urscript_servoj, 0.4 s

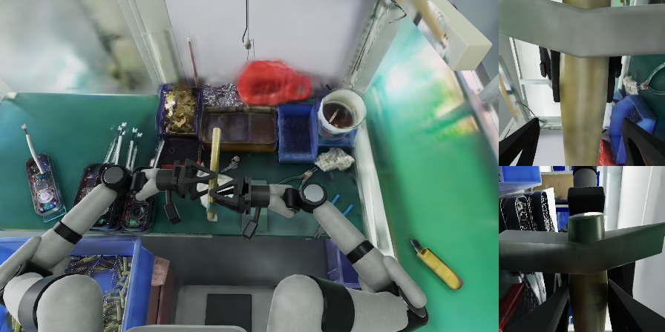R joints -12 58 -25 -126 -43 -53 3, 340 -6 439, 2 100 0, 0 0 100, 30. L joints -20 51 -29 -114 -44 -58 3, 378 1 440, 0 -100 0, 0 0 -100, 69. Camera 79 -97 1108, 46 1 -89, 1 -100 0
servoj([-0.2039, 1.0149, -0.4328, -2.1972, -0.7528, -0.9285, 0.0472]) # right
rq_move(170) # right
servoj([-0.3447, 0.8836, -0.4978, -1.9841, -0.7600, -1.0077, 0.0464]) # left
rq_move(60) # left

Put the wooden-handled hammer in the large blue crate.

servoj([-0.2003, 1.0142, -0.4318, -2.1981, -0.7513, -0.9304, 0.0439]) # right
rq_move(255) # right
servoj([-0.3440, 0.8836, -0.4963, -1.9882, -0.7583, -1.0099, 0.0440]) # left
rq_move(61) # left
